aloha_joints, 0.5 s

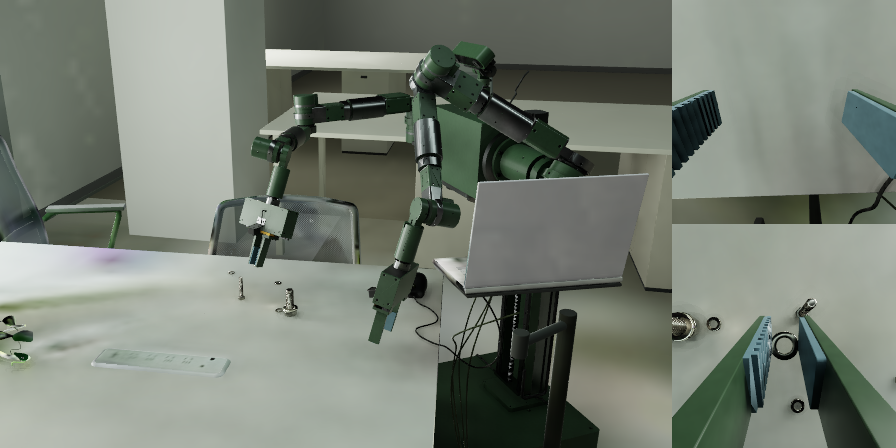R joints -2 94 4 -54 74 72 29, 641 6 106, 36 19 -91, 50 -87 1, 18. L joints 147 -112 -54 -116 -95 -42 -49, 460 402 70, 27 -1 -96, -65 -74 -18, 86. Camera 1033 1675 827, -32 -88 -34, -94 34 0
[2.567, -1.961, -0.935, -2.023, -1.665, -0.732, -0.861, 1.00, -0.027, 1.637, 0.073, -0.938, 1.296, 1.249, 0.505, 0.21]

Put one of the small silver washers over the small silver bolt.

[2.567, -1.961, -0.935, -2.023, -1.665, -0.732, -0.861, 1.00, -0.055, 1.675, 0.120, -0.716, 1.314, 1.207, 0.314, 0.12]
